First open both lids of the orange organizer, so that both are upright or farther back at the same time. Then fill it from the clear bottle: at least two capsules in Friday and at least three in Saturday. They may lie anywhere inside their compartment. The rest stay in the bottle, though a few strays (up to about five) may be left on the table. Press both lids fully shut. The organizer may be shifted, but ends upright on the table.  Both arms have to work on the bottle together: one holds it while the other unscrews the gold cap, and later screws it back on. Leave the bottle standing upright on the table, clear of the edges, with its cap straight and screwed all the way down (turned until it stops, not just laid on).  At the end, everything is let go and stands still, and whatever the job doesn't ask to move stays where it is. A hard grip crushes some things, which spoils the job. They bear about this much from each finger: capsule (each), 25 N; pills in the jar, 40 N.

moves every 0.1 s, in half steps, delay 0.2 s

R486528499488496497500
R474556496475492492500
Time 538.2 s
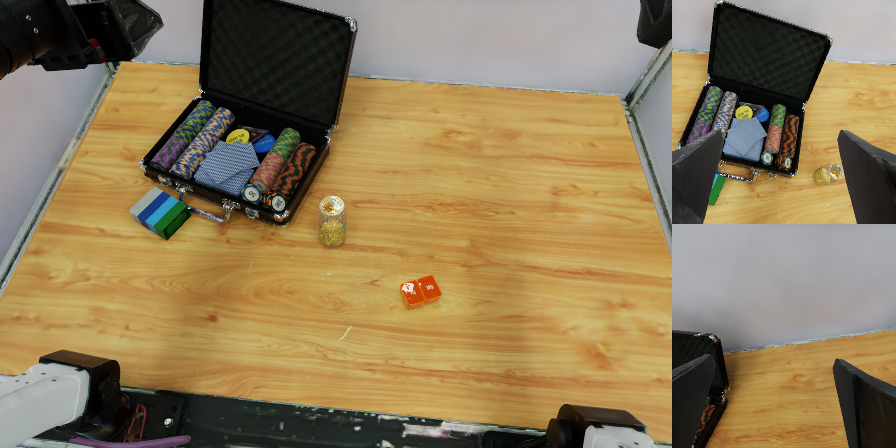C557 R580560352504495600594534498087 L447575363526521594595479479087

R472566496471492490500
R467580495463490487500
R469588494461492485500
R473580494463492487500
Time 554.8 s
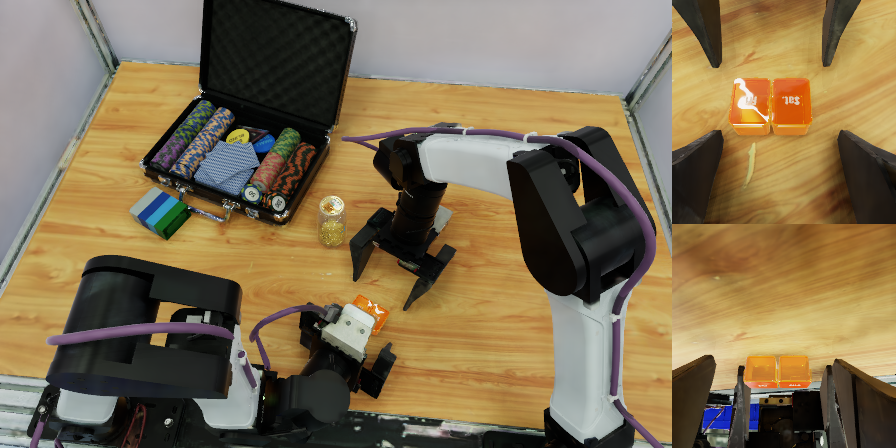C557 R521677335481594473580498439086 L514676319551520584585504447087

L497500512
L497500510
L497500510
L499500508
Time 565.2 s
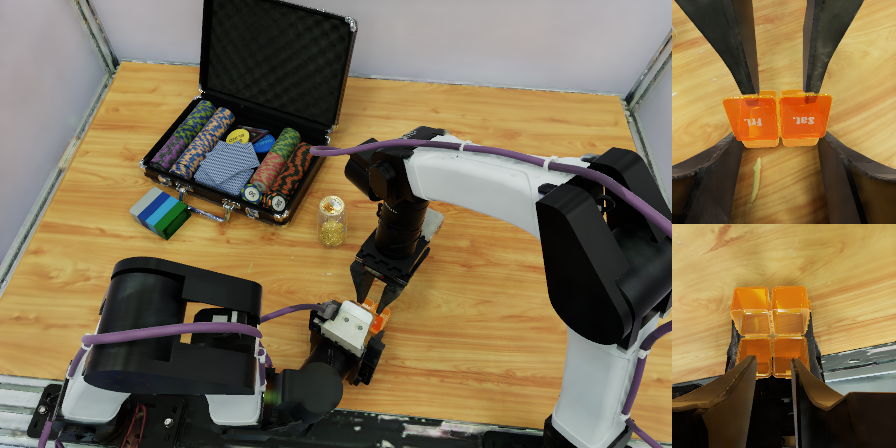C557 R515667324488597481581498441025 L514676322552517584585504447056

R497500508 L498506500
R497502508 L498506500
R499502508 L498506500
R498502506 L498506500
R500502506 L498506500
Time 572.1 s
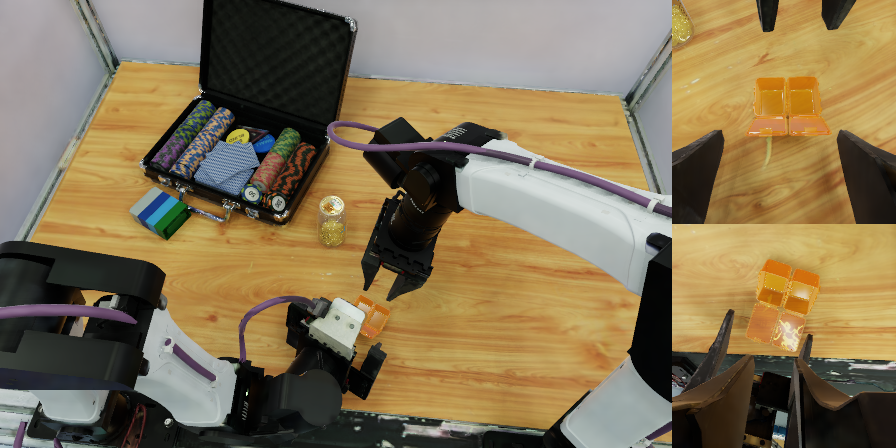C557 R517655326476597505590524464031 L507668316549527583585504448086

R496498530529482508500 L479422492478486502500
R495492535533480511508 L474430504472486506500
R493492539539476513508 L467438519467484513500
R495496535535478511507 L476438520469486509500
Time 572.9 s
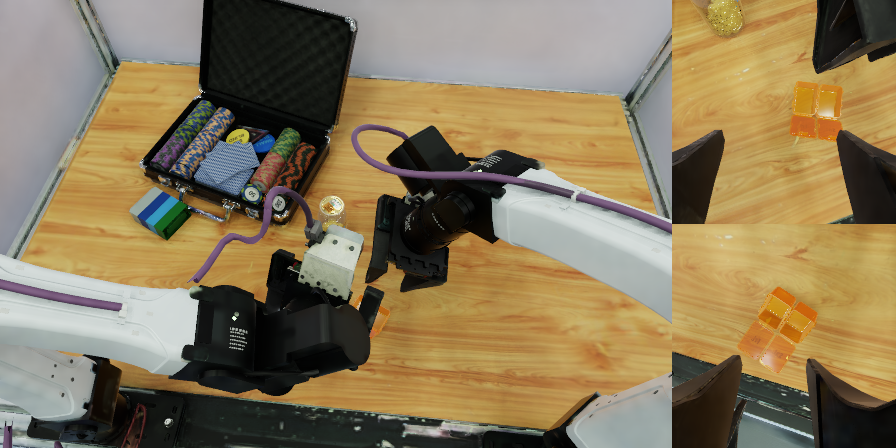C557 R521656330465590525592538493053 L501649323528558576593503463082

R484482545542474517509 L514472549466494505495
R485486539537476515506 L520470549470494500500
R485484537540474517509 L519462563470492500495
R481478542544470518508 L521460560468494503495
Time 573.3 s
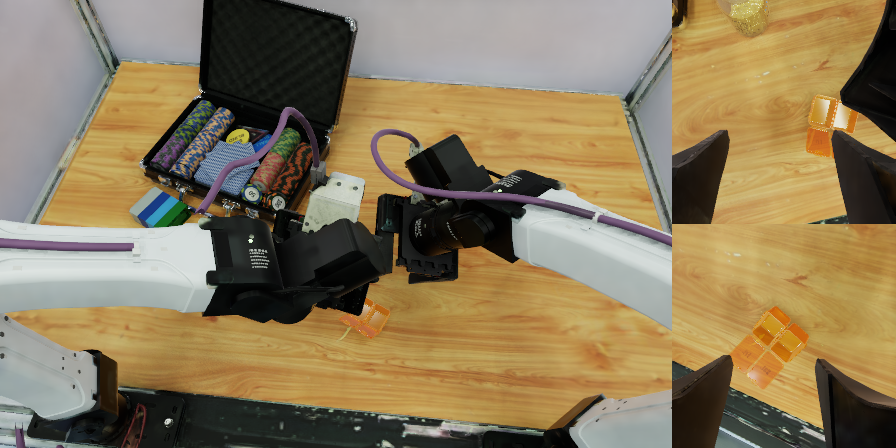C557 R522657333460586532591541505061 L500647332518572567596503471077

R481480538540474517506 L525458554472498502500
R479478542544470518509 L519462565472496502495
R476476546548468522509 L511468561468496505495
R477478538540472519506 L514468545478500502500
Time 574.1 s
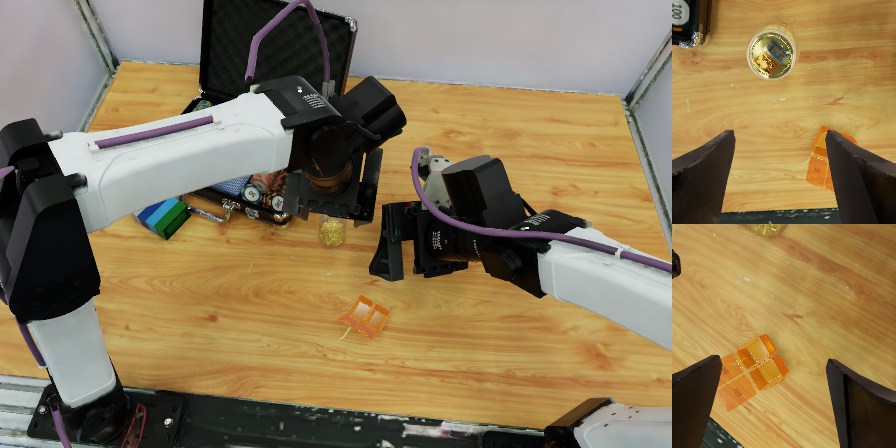C557 R523659339442568545581544539077 L502644351503591540598505482069

R458484556560460525500 L490496551486498501500
R456490556560460523500 L494494547488500499500
R456492554560460523500 L505484534496504496500
R458488554562458525500 L510478519502506494500
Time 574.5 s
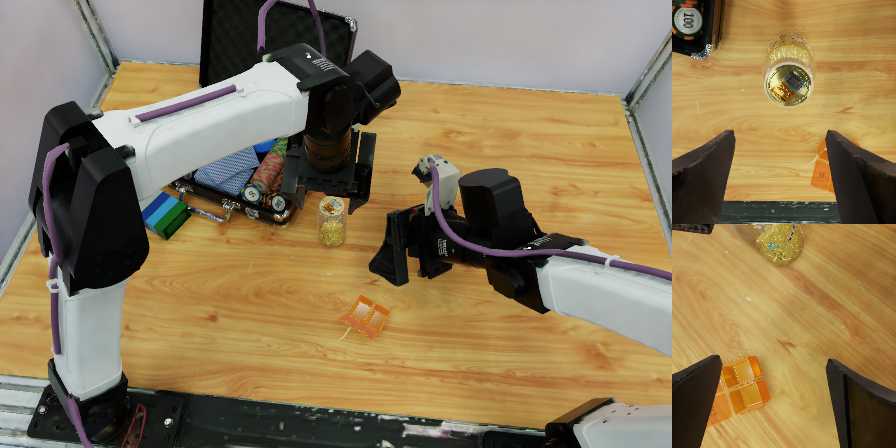C557 R522661343432556547572541556077 L499647359498595531599507486069

R458482554564458525500 L515472507507508493500
R460480551564458525500 L521468506509508491500
R463470537554466522500 L521468510511506491500
R467470533552468520500 L523468512513506491500
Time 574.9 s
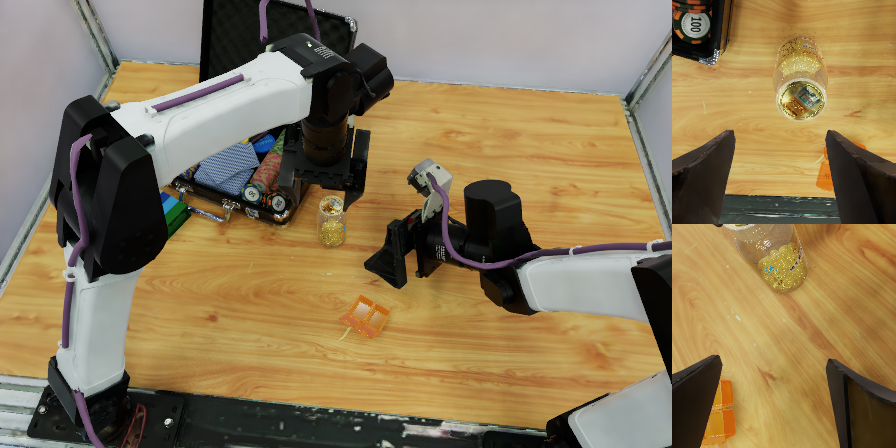C557 R519666349421541546560534573077 L498648360496596526599508486069

R470470529548470518500 L519470512511506491500
R472480526545472516500 L515478511509504493500
R478484520535478513500 L513482507509504493500
R478476520535480513500 L510484505508502495500
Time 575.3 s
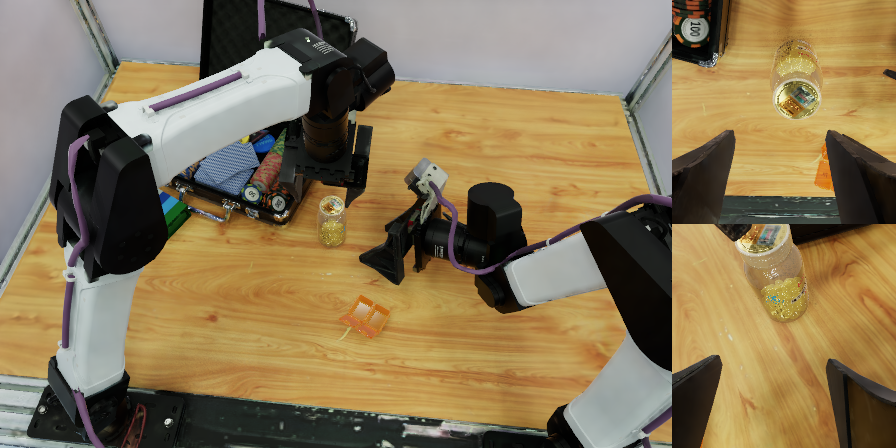C557 R517667353414529542549525583077 L499646361498596528599506485069

R478472524535480513500 L506486502506500496500
R480480526535478513500 L502488500
R480486528535478513500 L498490500
R478478528533480513500 L498494500
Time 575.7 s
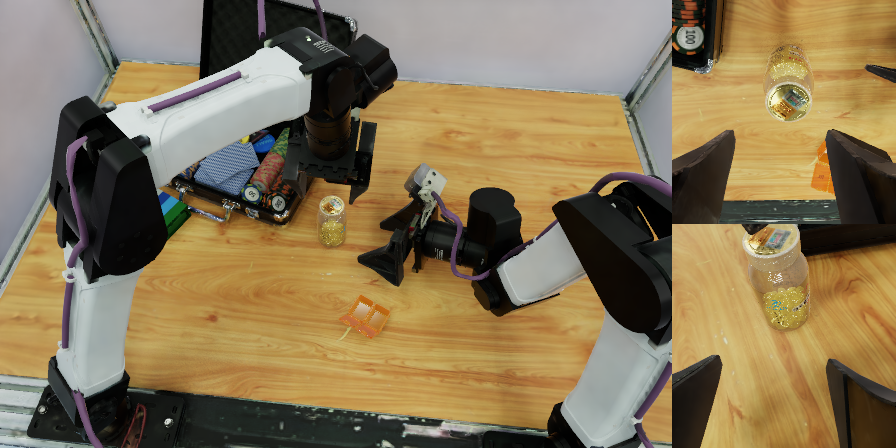C557 R516668354410522538542519589077 L500645361501595531599504484069

R480470524531484511500
R482468520525488508500 L496506500
R485470517521492506500 L496508500
R487478517516494505500 L496506498
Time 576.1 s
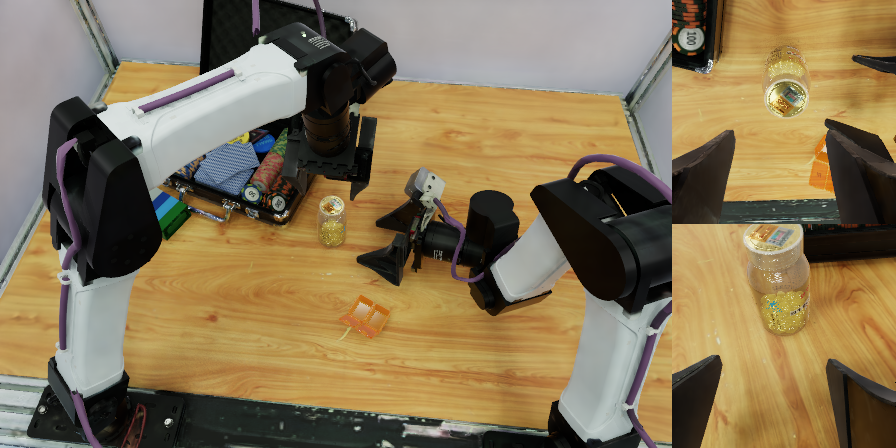C557 R515668355408517535537514592077 L500644361502595532599503484069

R487478517516494505500 L496506498
R489484515512494505500 L498506498
R493494507508496503500 L498506498
L498506498
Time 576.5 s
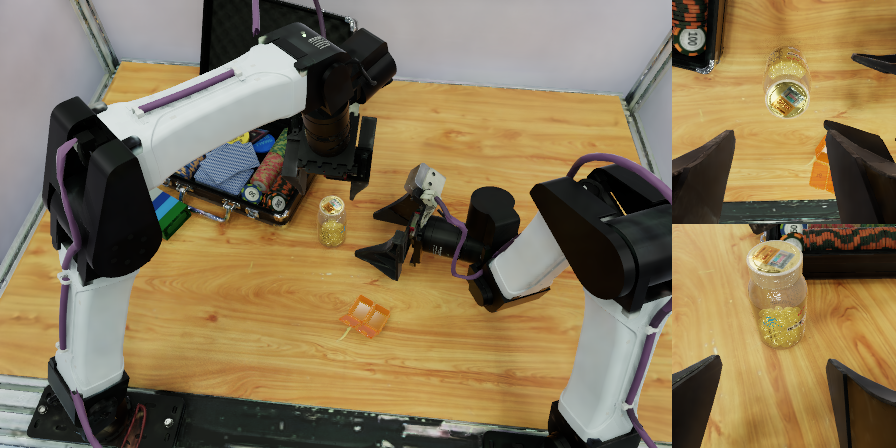C557 R514665357407513534535509593077 L500644362502595532599504484069

L498506498
L498506498
L498506498
L498506498
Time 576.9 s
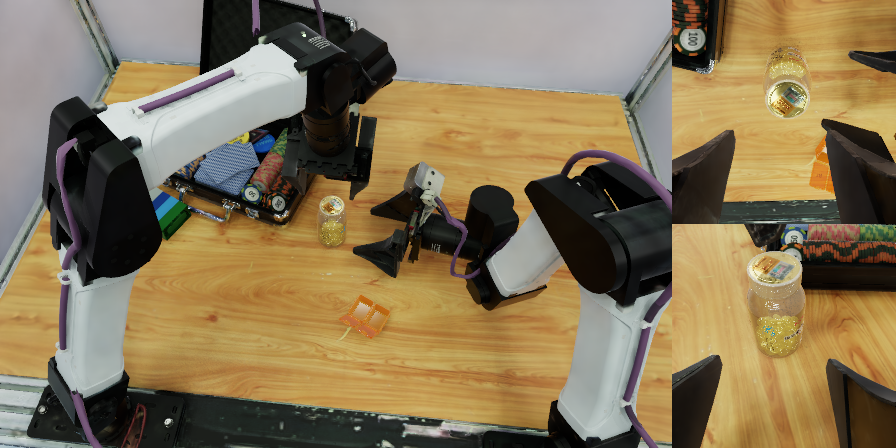C557 R513665357406511533534507594077 L500644362502595532599504484069

L498506498
L498506498
L498506498
L498506498
L498504498
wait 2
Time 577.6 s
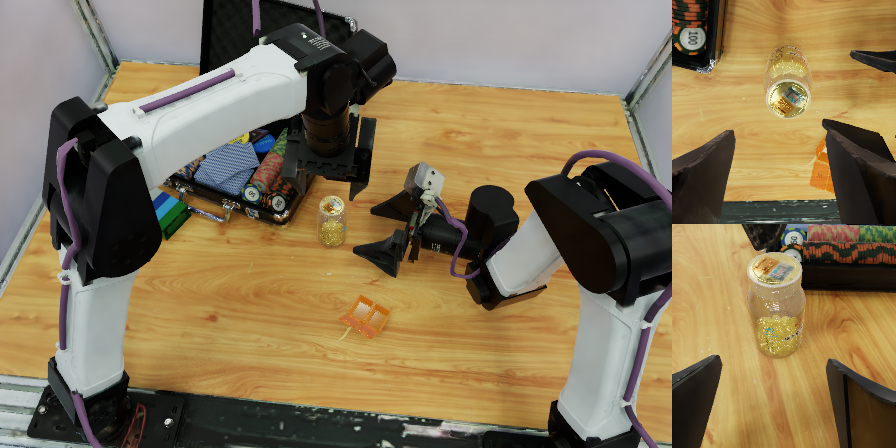C557 R513665357406511533534507594077 L500644361501595531599504484069

hold
R490504503 L504522504492506503500
R479504508498502504500 L510540505484512503500
R471506512498502506500 L513554507480514504500
R463502517501502508500 L517552507480516502500
R462490521505502510500 L511536507488512497495
R464482525507502509500 L509518509494510495495
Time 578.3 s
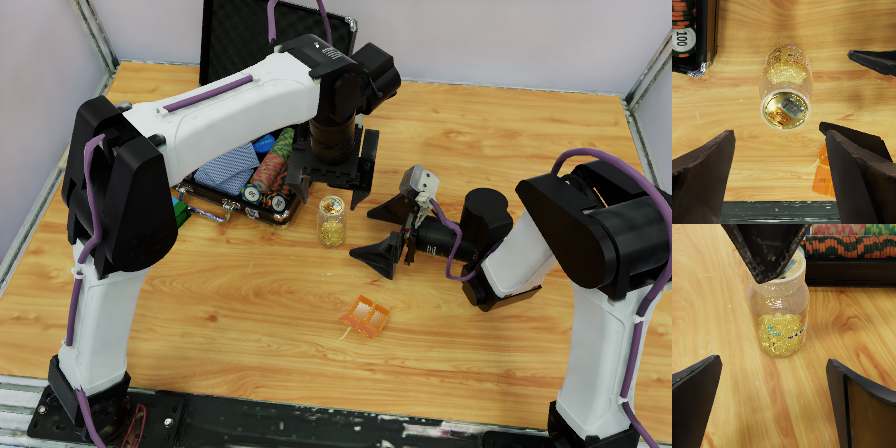C557 R510668358406512532534510594077 L501653361497597523598507480068

R466480525509504509500 L507514511497508492493
R468484523507504509500 L507520511500506494500
R477486516505504508500 L505520510498506494500
R477486516505502508500 L505514510500504496500
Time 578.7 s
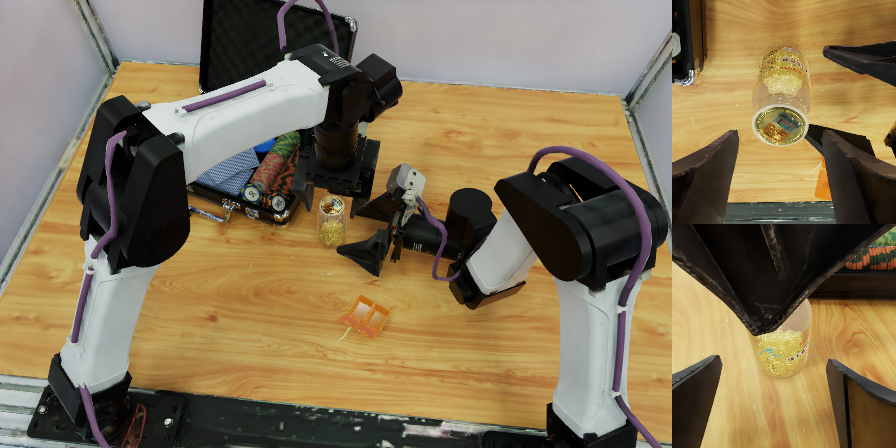C557 R505668360406509532533509594077 L501655361498598522597506479061

R479484516504502506500 L505506512500504494500
R477482518504502506500 L503506510500504496500
R477486516504502506495 L503506508498504496500
R477490514502502506495 L503506508498504496500
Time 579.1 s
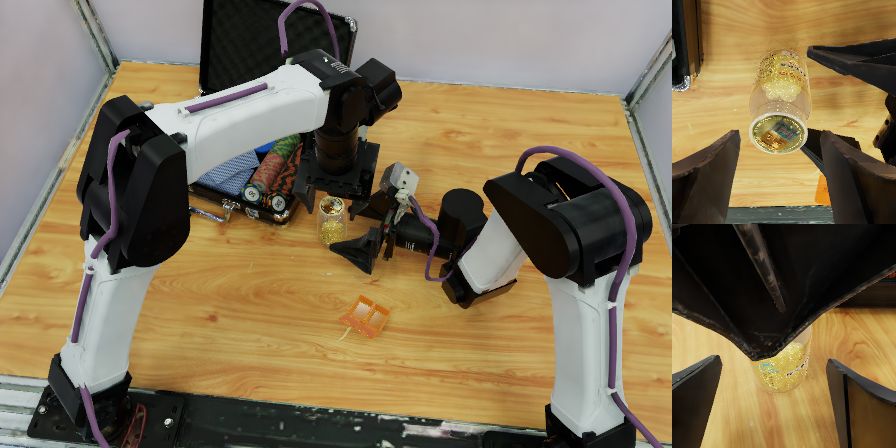C557 R503668361406507532533508594077 L502656361499598522597506478061

R477492514502502506500 L503504508
R481490512502502506500 L502504506
R487486511504502506500 L502504502
R491484511504504504500
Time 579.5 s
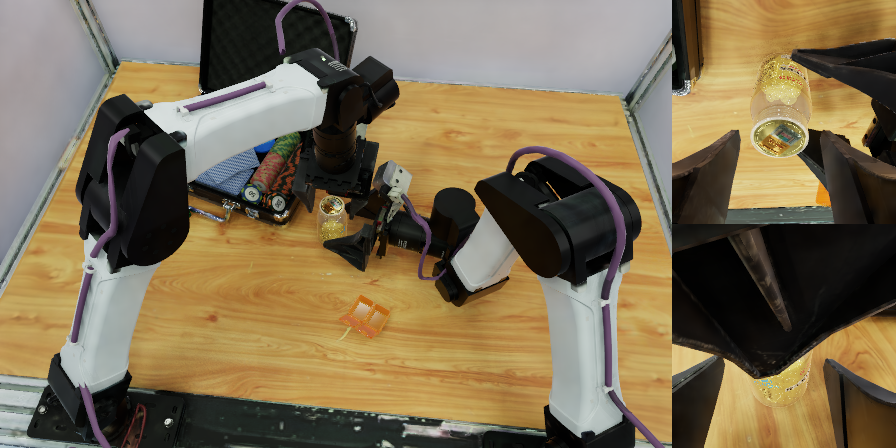C557 R500668362406507532533509594073 L502657362500598521597504477061

R493484511504504504500
R493484509504502504500
R493484509
R495486506
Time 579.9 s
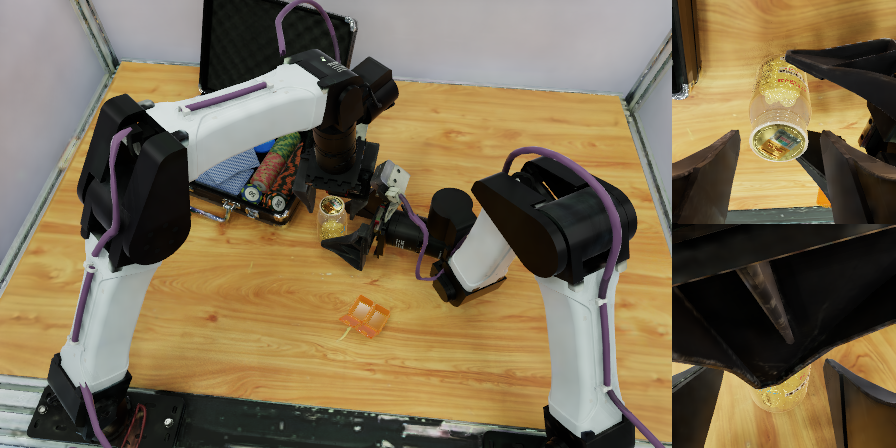C557 R500668362406506533534509594073 L502657362501598521597504477061

R496488504
R498494502
hold
hold
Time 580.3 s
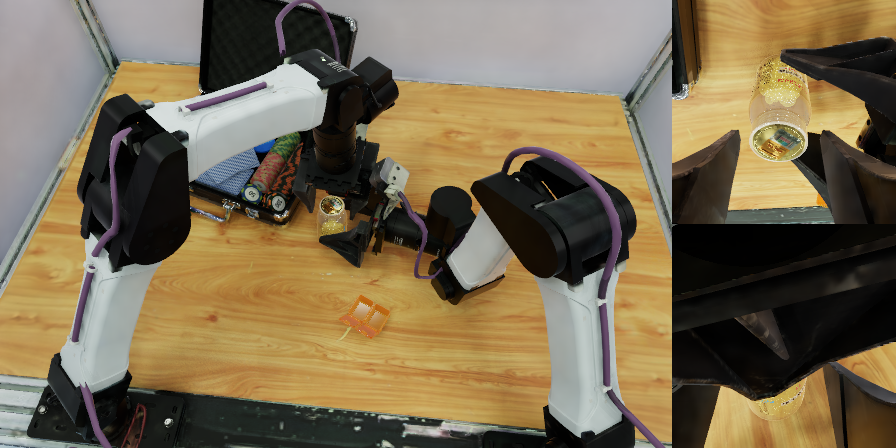C557 R499667363406505533534508594073 L502657362501598521597504477061

hold
hold
hold
R500500500500500500460 L500498500500500500495
R500500500500500500460 L500498500500500500495
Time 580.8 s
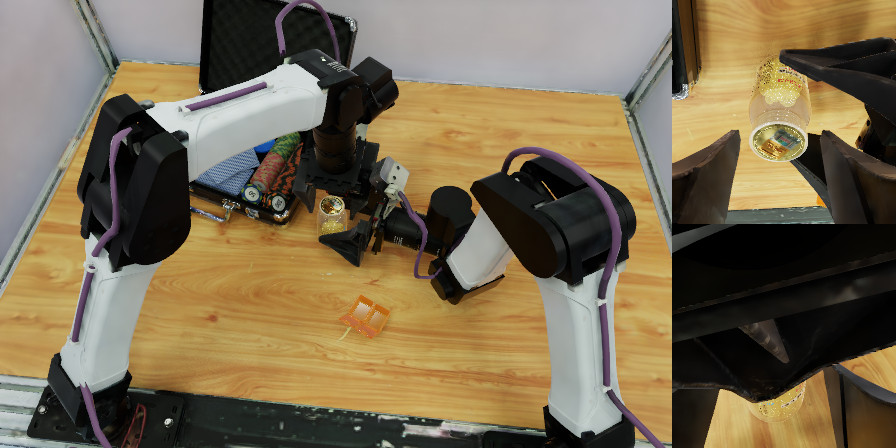C557 R499667363406504534534508594073 L502657362501598521597504477061

R500500500500500500460
R500500500500500500460
R500500500500500500460
R500500500500500500460
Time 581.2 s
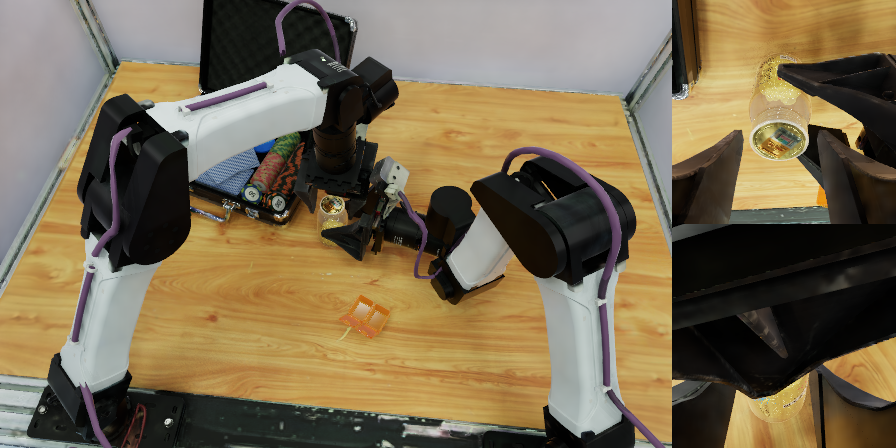C557 R499667363406504534534508594050 L502657362501598521597504477056

L500498500500500500460
L500498500500500500460
L500498500500500500460
L502498500500500500462
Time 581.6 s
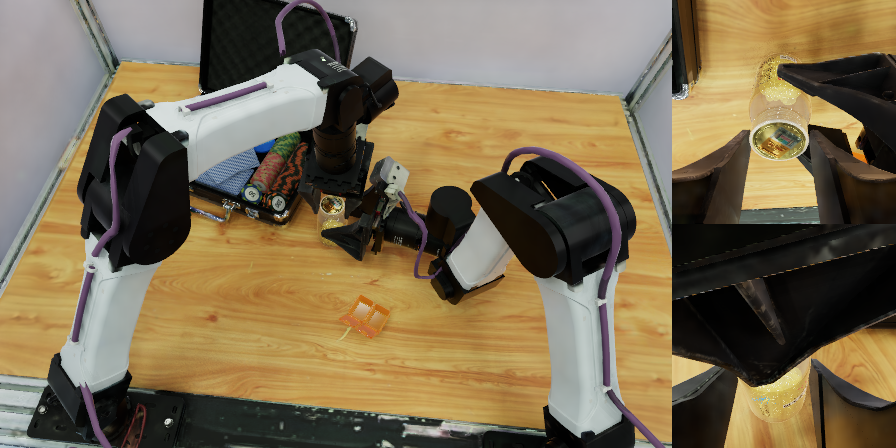C557 R499667363406504534534508594050 L502657362501598521597504476039

L502498500500500500462
L502498500500500500462
L502500500500492500490
L500500500502484500490
L500500500502466500490
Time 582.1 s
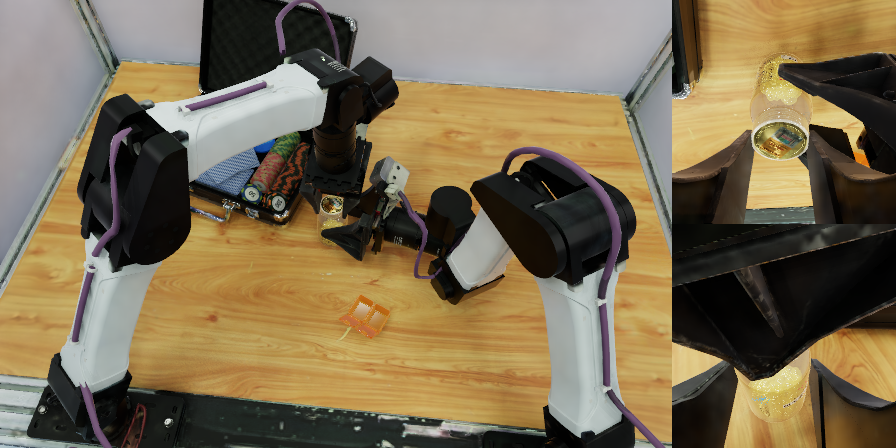C557 R499666363406504534534508594050 L502657362501598521597504476039

L500500500502452500490
L498500500502442500490
L498500502502436500490
L498500500500434500490
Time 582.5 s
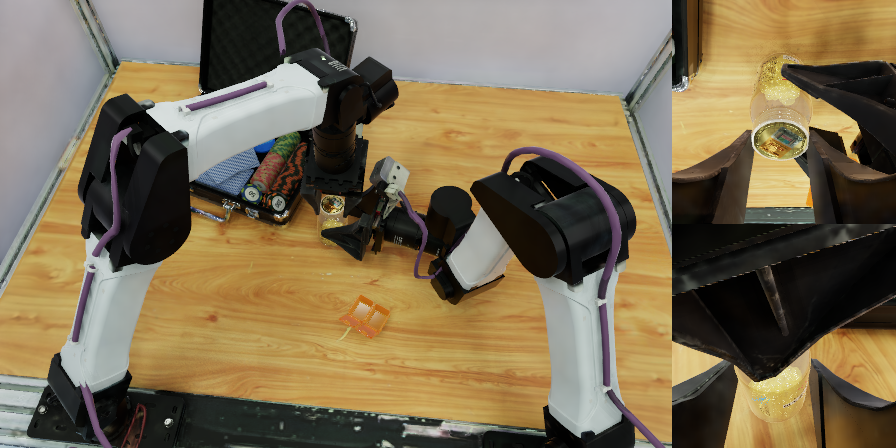C557 R499666363406504534534508594050 L502657362498598521600504491039

L498500500500432500490
L496500500500432500490
L496502500502430500490
L496502500502430500490
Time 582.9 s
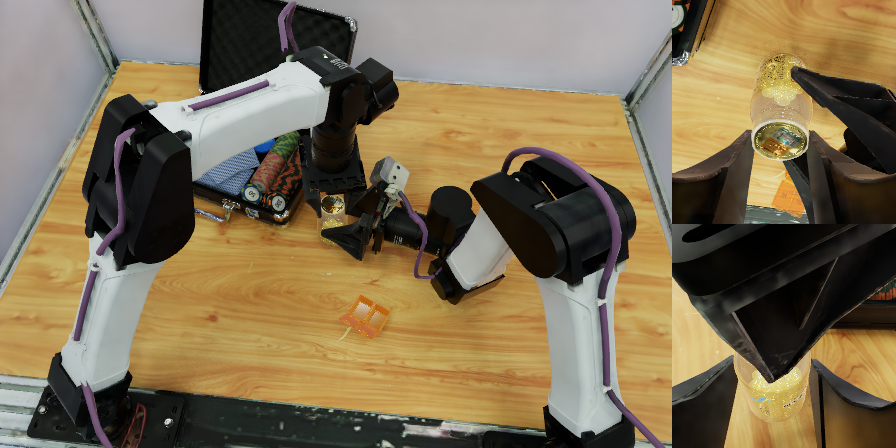C557 R499666363406504534534508594050 L502657362492598520598505520039

L496502500502430500490
L498502500502432500490
L496502500500432502490
L496502500500432502490
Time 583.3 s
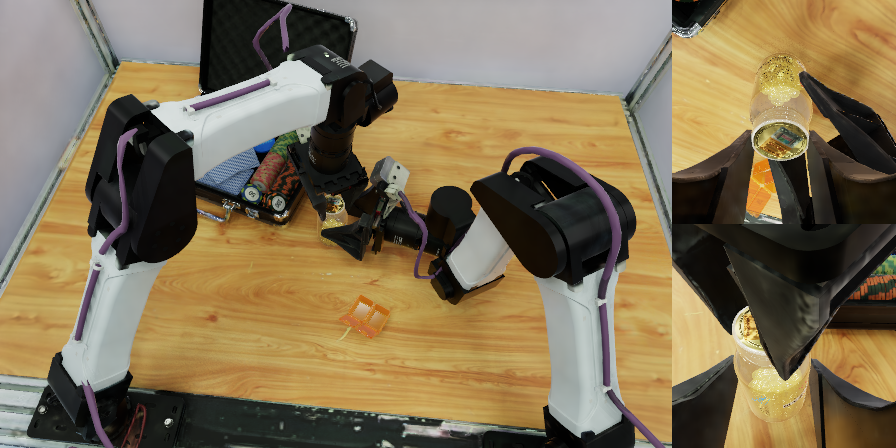C557 R499666363406504534534508594050 L503656362486598517586504551039

L496502500500432502490
L496502498502432500490
L496502498502432500490
L496502498502436500490
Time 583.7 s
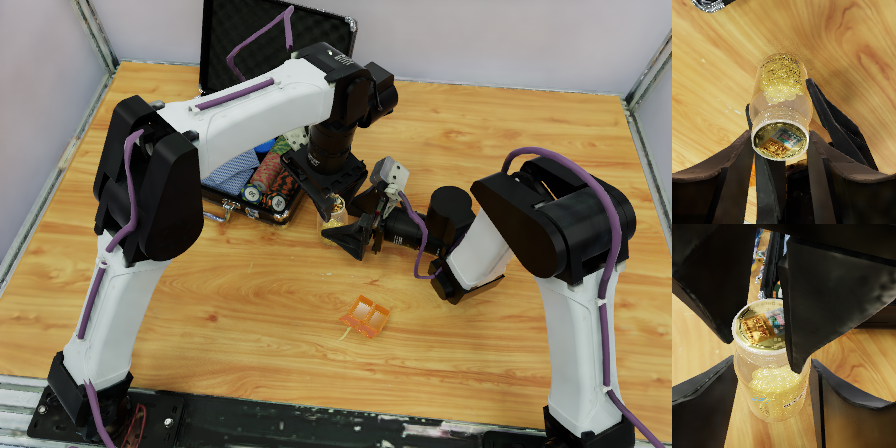C557 R499666363406504534534508594050 L503657363481597512568504574039

L496502496500442502490
L496502496498458502490
L496504496498472502490
L496500496498484502490
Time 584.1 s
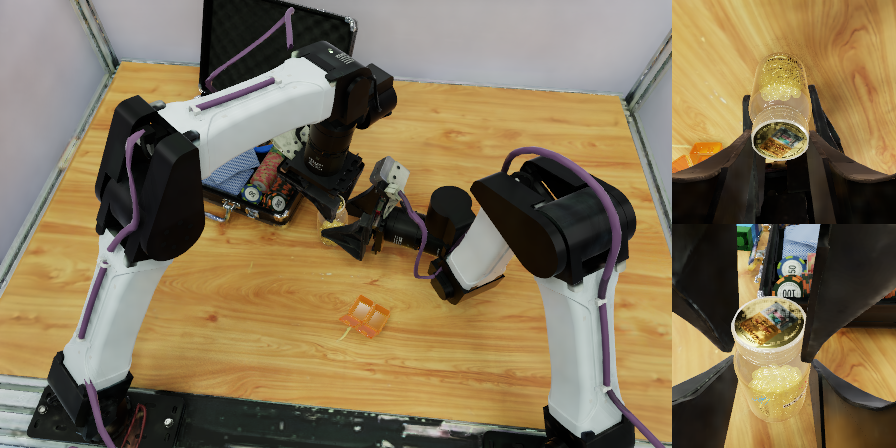C557 R499667363406504534534508594050 L503656363479597508549503587039

L496494496498490502490
L496484496498492502490
L496478496498494502490
L496478496498494502490
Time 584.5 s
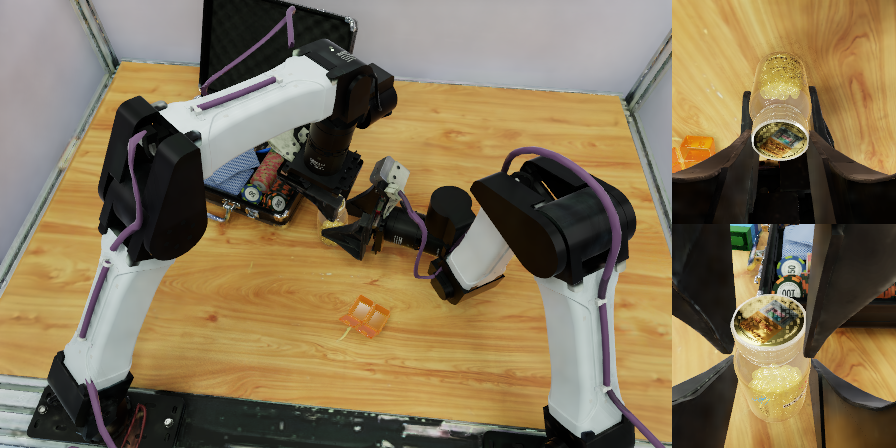C557 R499667363406504534534508594050 L503655363479597508546503589039

L494482495498494502490
L487488489495496506490
L487490487495496506490
L487486489495496506490
